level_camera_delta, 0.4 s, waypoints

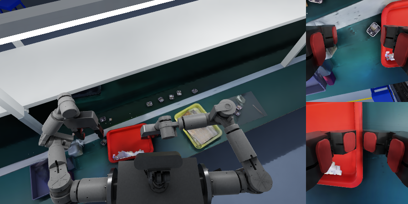R -50 1261 501, -21 96 17, 97 18 18, 3. L -435 1171 472, 0 100 -3, 100 0 2, 106. Camera 1293, -2 85 53, 100 2 0

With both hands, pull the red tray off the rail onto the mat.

R500500500500500500497 L576558466483492504500
